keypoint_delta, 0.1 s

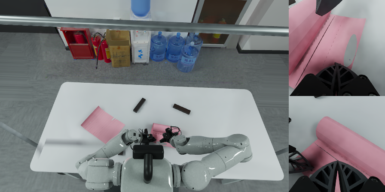R 185 1205 448, -30 77 56, 89 1 46, 0. L 117 1267 429, 74 65 13, 9 9 -99, 0. Camera 1277, 2 83 55, 100 -3 0

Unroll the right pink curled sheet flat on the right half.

R489509490508497506508497505 L499504498498502498498502498
